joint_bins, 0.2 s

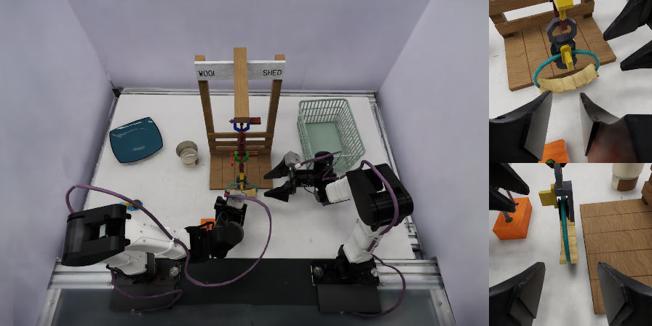R joints 14 101 29 52 -74 -16, 266 -72 89, 2 100 -10, 100 -3 -6, 58. L joints -81 81 26 30 -63 -21, 193 32 118, 94 -26 -20, -28 -96 -3, 31. Camera -165 14 956, 51 -1 -86, 0 -100 1

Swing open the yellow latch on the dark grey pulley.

128 126 128 125 129 127 182 128 129 128 129 127 127 94
